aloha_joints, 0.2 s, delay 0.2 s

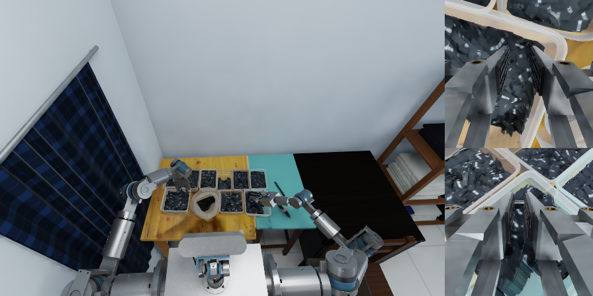R joints 142 -46 -145 -86 73 50 -13, 559 -218 75, 51 48 -71, 69 -73 0, 11. L joints -13 101 -128 47 43 61 -52, 613 209 55, 8 1 -100, 18 -98 1, 23. Camera -129 -25 1336, 66 -1 -75, -4 -100 -1
[-0.233, 1.770, -2.242, 0.824, 0.749, 1.071, -0.902, 0.25, 2.472, -0.798, -2.539, -1.504, 1.267, 0.869, -0.235, 0.12]

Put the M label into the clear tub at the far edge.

[-0.228, 1.753, -2.282, 0.828, 0.790, 1.086, -0.916, 0.26, 2.447, -0.840, -2.533, -1.437, 1.249, 0.872, -0.275, 0.27]
